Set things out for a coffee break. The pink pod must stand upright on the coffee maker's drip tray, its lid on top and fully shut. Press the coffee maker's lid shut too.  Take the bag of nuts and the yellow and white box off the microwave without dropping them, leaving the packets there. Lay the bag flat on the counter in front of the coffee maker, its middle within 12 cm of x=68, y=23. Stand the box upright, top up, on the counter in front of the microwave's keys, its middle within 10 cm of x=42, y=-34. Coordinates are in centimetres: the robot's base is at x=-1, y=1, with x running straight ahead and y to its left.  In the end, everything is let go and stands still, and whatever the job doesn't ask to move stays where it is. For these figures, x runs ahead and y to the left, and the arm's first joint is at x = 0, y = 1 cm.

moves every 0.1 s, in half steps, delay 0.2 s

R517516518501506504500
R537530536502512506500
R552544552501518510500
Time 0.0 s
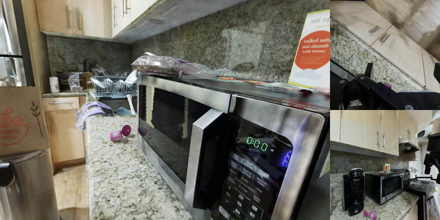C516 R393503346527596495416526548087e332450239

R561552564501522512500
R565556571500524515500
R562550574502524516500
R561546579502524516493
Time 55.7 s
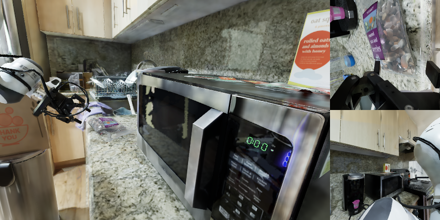C516 R409563434577558527443581490074e376456320

R555364414541536491505
R564376408542536493500
R571390404542536495500
R575398403544536494500
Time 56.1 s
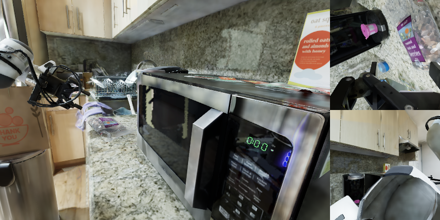C516 R416542426584549524447583516079e372448309

R577402402544536494500
R576404405544536494500
R576404405543536497500
R574404405543536497500
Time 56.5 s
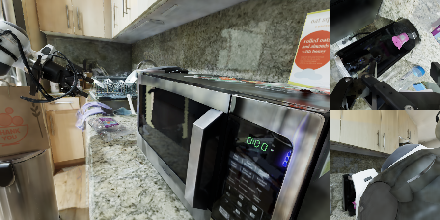C516 R429526414589542518454578543079e369442297

R574404407545536496506
R575404409545536496506
R579408410544534494505
R585412410542534495500
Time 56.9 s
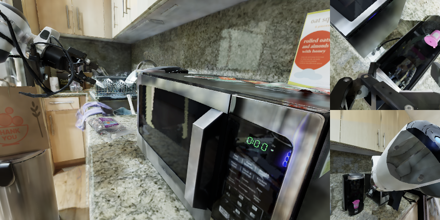C516 R441511402592538510466567566086e365439287

R582428420536530496500
R576442430532526495500
R571454441528522497500
R550474462520514499500
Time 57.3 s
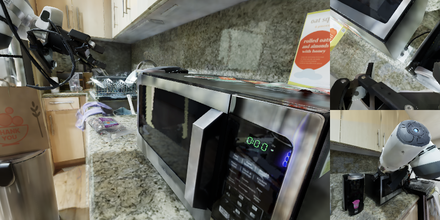C516 R456497389594534501481552583085e363438280

R553478467518512497500
R561476471520510497500
R575472469522510496500
R561474481517506495500
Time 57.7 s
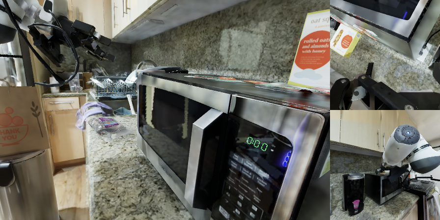C516 R462493383594533496488546588085e363438277

R568474484515506494500
R573476486515506494500
R585476483517506493500
R572482491513504494500
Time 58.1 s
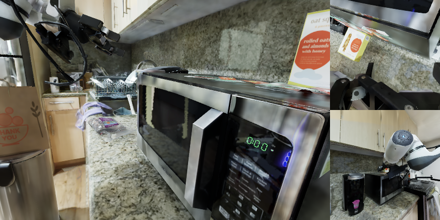C516 R473489377594532492495538592085e364438276

R579486493513504494500
R584488496512504492500
R596488495514504492500
R579494501511502493500
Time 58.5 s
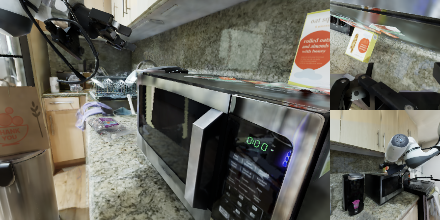C516 R481486372595531490499533594085e365438277

R585494500511504495500
R587492499511504495500
R598490496512504492500
R583492502511502493500
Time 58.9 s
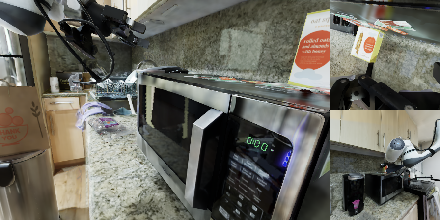C516 R493484368595529488504527596085e368438278

R587494499511504493500
R589494499512504492500
R600490496512504492500
R585492502511502493500
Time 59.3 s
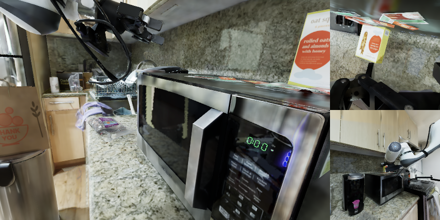C516 R502482364595528486508522597085e372439280

R589492499511502493500
R591492498511504493500
R602490495512504492500
R585494502509502494500
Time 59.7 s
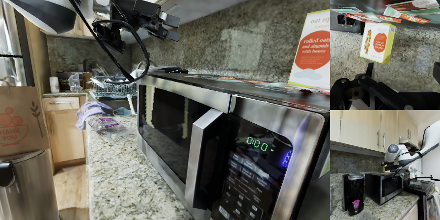C516 R514480360595527483513516598085e377440283

R591492500511502493500
R595492497510504491500
R604488494512504491500
R587492499508502492500
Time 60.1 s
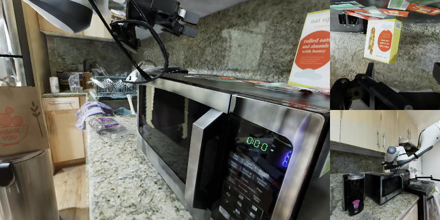C516 R524478356595526481517511598085e381441285

R591496500509504494500
R598496500508504492500
R607494498510506491500
R590500503509502494500
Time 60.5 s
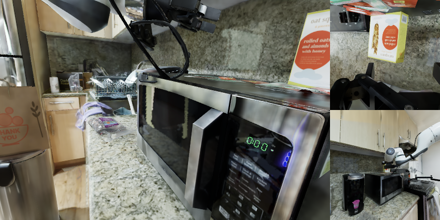C516 R536476352594524478522506597085e388444289

R595506507507504494500
R600512510505504495500
R607514512505506496500
R595514514505504496500
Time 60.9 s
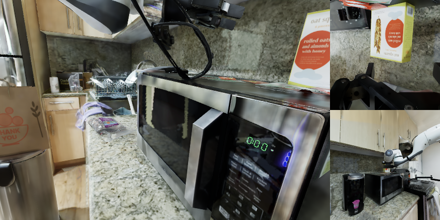C516 R547475349594522475526502597085e395448292

R590516517503504497500
R580516520
R572514520498502499500
R565514520
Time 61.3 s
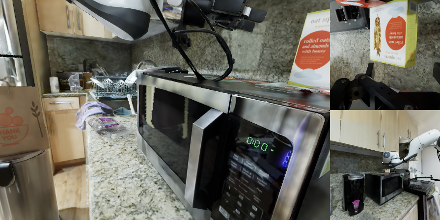C516 R556476348593522472529499596085e401452296

R557512518
R550510515498500499500
R543510515
R541510514496500499500
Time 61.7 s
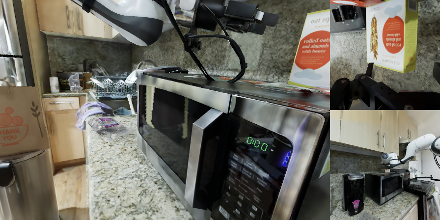C516 R562477349593522471530499595085e407456298

R539510514
R539510514496500499500
R533510514
R526510514
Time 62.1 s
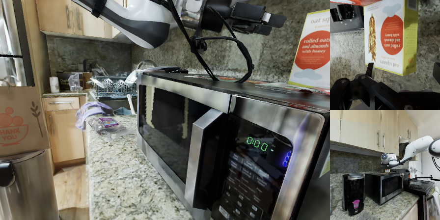C516 R565478349593522470531499595085e409459300

R520508513
R516508512
R513506511
R508506508
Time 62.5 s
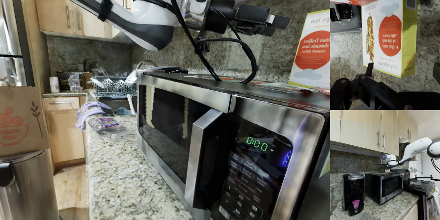C516 R568478350593521470531499595085e411461301

R504502505
hold
R496498501
R496498501
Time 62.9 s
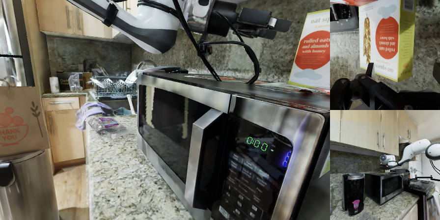C516 R569479350593521470531500595085e413463302

R496500499
R498500499
R497500497
R497500497
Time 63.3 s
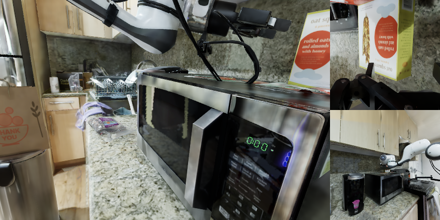C516 R569479350593521469531500595085e413463302

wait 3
R520506488
R544512480500502500500
R545512482
R559516482
R563516487
R565516488
R552510494
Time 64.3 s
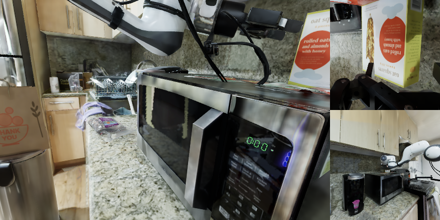C516 R575481346592522468533501595085e417467302

R548508495
R543506499
R541506497
R539506498501500498500
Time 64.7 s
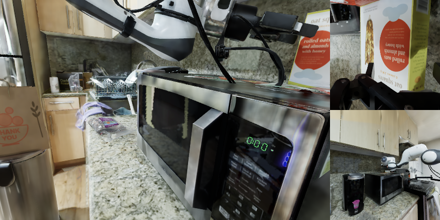C516 R580482345592521468533501595085e420471302

R536506496
R536506496
R534506497
R532506497
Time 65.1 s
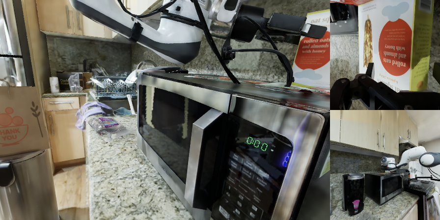C516 R583483344592521468533501594085e423475302

R527506499
R521504501
R517504502
R513504501
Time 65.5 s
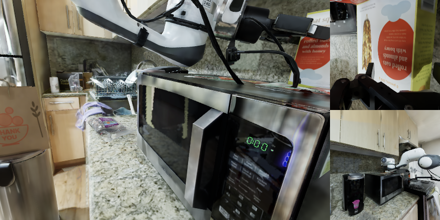C516 R585483343592521467533501594085e425478303

R513504501
R510504499
R508504500
R504502501
